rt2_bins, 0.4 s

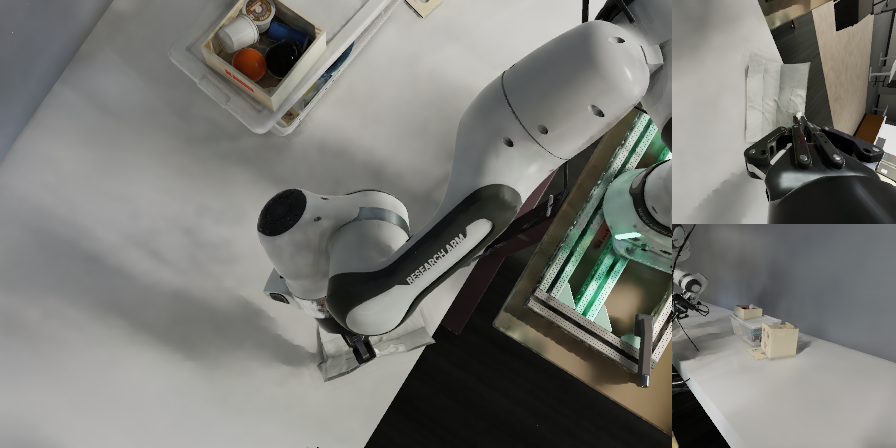R 472 -284 82, 27 55 -79, 41 68 61, 8. Camera 450 -354 1221, -10 -6 -99, -54 84 0

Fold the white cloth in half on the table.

0 116 106 118 153 114 127 255
